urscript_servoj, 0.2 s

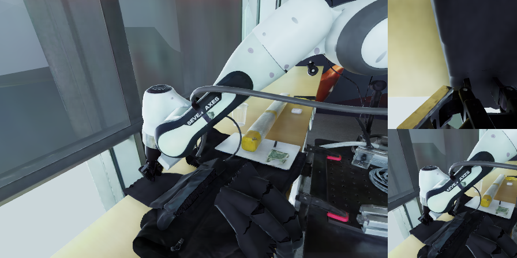R joints 20 74 -6 -55 1 145 17, 798 224 14, 27 0 -96, -2 100 0, 31. Camera 341 578 444, 54 -73 -41, -82 -56 -9
servoj([0.3550, 1.2929, -0.1134, -0.9667, 0.0257, 2.5244, 0.3037])
rq_move(167)

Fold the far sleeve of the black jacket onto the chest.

servoj([0.3663, 1.2342, -0.1181, -1.0477, 0.0241, 2.5535, 0.3089])
rq_move(255)
